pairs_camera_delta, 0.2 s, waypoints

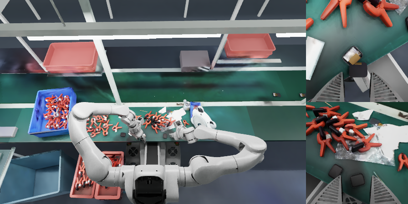R 166 241 1344, -16 15 98, 91 -37 21, 62. L -93 299 1366, 19 61 77, 86 27 -43, 56. Camera 1367, -1 -49 -87

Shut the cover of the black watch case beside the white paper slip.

R: position x=+6 y=-21 z=-24 rotation rx=-2.5 ry=+1.8 rz=-1.0 grip=+11 | L: position x=+2 y=+18 z=-8 rotation rx=+4.3 ry=-7.4 rz=-3.9 grip=-16
